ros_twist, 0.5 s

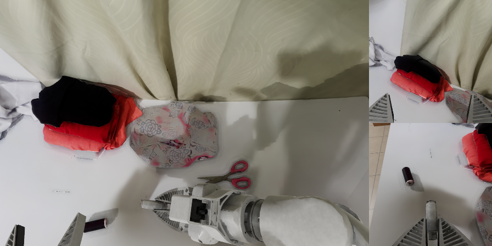R 393 78 75, 10 65 -76, 99 -15 0, 17. L 361 266 183, 93 2 -37, 14 -94 30, 119. Camera 383 36 629, 35 -3 -94, -2 -100 2

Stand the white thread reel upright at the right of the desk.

right_twist: {linear: {x: -0.002, y: -0.001, z: -0.004}, angular: {x: 0.00, y: 0.00, z: 0.00}}
right_gripper: {position: 0.010}
left_twist: {linear: {x: 0.000, y: 0.000, z: 0.000}, angular: {x: 0.00, y: 0.00, z: 0.00}}
left_gripper: {position: 0.119}
